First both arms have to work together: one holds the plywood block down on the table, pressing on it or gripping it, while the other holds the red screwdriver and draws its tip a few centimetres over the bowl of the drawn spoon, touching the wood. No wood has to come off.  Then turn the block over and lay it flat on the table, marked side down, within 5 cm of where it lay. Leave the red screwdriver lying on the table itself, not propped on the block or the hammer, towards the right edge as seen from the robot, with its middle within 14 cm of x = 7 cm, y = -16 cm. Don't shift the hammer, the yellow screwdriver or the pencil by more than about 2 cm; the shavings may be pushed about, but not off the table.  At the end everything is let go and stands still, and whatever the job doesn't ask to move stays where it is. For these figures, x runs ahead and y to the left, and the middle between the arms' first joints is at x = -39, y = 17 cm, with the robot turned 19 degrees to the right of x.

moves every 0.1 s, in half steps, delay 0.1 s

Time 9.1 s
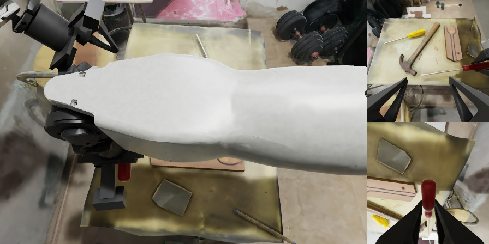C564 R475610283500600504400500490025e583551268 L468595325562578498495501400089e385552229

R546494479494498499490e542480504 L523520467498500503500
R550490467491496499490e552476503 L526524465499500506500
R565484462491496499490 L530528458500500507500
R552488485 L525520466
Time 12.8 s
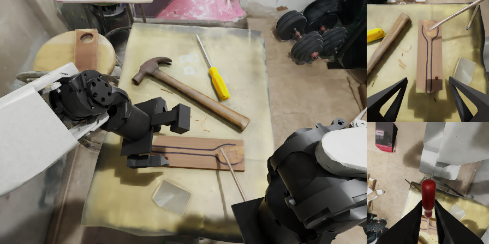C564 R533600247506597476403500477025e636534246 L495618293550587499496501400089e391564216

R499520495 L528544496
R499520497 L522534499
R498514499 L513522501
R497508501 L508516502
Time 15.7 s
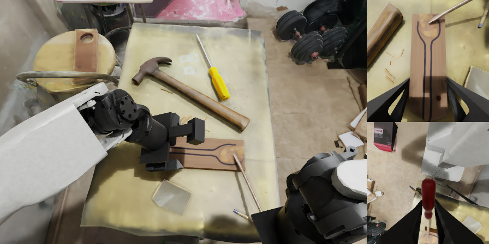C564 R542611245505597476403500477025e643536234 L501627292550586498495501400073e398568216

R516502496
R508502498
R504502498
hold
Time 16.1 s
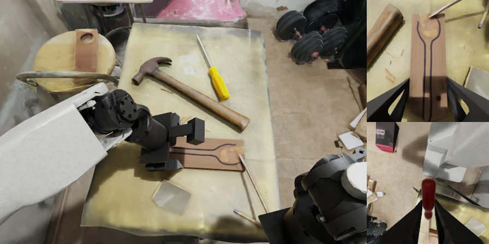C564 R544611245506597476403500477025e644535232 L501627292550586498495501400073e398568216

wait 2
R501490498
R502480501
R501458514
R502444524
R501450557507504500490
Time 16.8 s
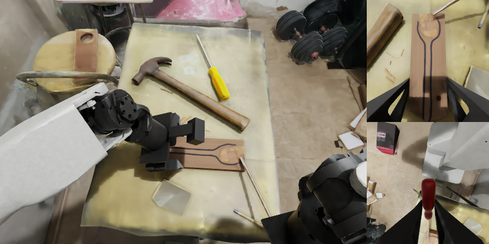C564 R544605244505596474403499477025e645534233 L501627292550586498495501400073e398568216

R503466572510506499490
R504486575507506500490
R505500580507506500490
R504506578509508501490
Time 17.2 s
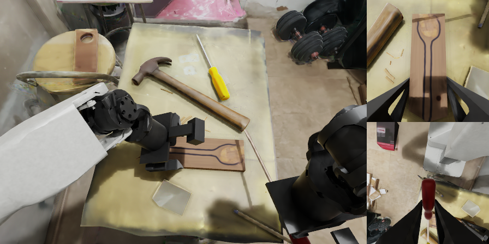C564 R546602258505598479402501481025e645530237 L501627292550586498495501400073e398568216

R499508574509508501490e491486527
R501508575509506501490e488486530
R498504583511506502490
R497504585511506502490
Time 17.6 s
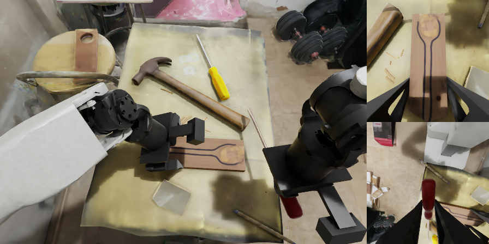C564 R546604270503598482401501485025e643529240 L501627292550586498495501400073e398568216

R501508583509506501490
R500510580509506501490
R500508580509508501490
R498506581509508501490
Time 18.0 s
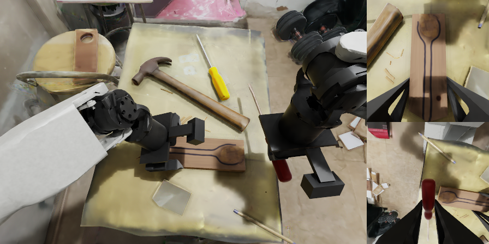C564 R547606285502599488400501490025e640529244 L501627292550586498495501400073e398568216

R499506579509506501490
R498506581509506501490
R498506581509506501490
R498506581509506501490
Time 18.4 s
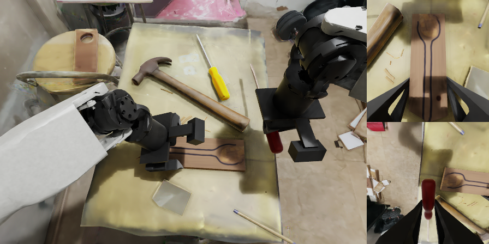C564 R547609300501600493400501495025e637530248 L501627292550586498495501400073e398568216

R499508579509506501490
R499508579509506501490
R498508576509506501490
R497518573509506501490
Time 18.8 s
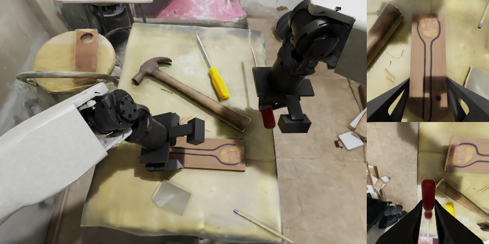C564 R548612315501600498400501500025e632532252 L501627292550586498495501400073e398568216

R497528571506506501490
R496522549
R496532533
R495546527503500499490
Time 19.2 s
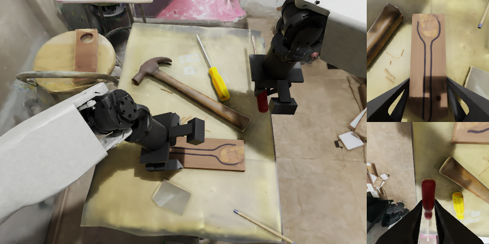C564 R549617326500600502400500503025e627534256 L501627292550586498495501400073e398568216

R495550520
R496548507
R497532501
R496518502
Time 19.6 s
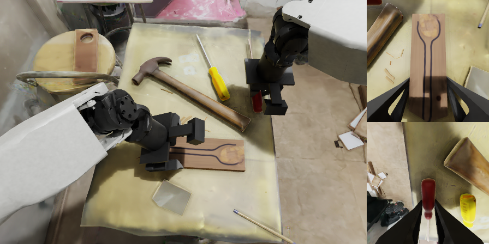C564 R549626330501600503400501504025e623537257 L501627292550586498495501400073e398568216

R496508502502500501522
R495502501502500501522
R497500501500500500520
hold
